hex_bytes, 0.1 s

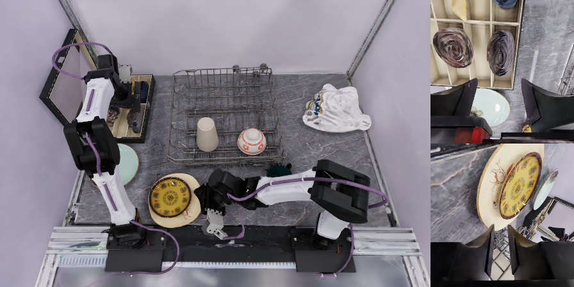R -86 887 311, -72 69 2, -69 -72 2, 22. L -364 816 632, -3 91 42, 100 3 1, 76. Camera 950, -3 87 50, 100 4 0

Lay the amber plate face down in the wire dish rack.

800800800800800800BED8017FD7FC8008098001B7
